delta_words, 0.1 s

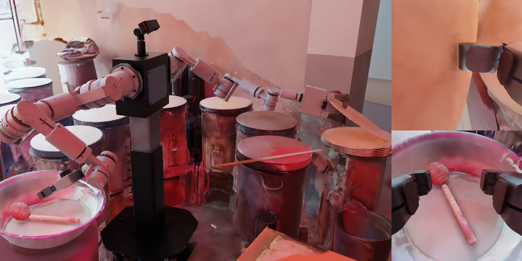R -642 814 1456, -71 55 44, 54 1 84, 101. L 876 606 1979, 95 18 -27, -17 98 5, 0. Camera 1569, 0 34 94, 100 0 0

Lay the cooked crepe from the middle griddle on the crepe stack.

R right 0 close 1 L right 4 down 17 away 1 tipaway 1 tipleft 4
